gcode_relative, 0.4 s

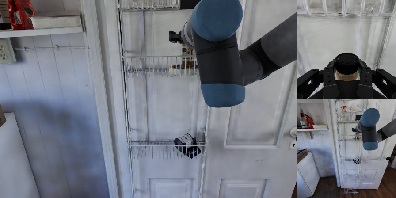R 622 284 339, 94 -26 -22, -26 -96 0, 41. Camera 34 546 398, 91 -20 -37, -23 -97 -3

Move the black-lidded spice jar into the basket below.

G91 G1 X-5.4 Y1.2 Z21.9 A0.0 B0.0 C0.0 S1.2
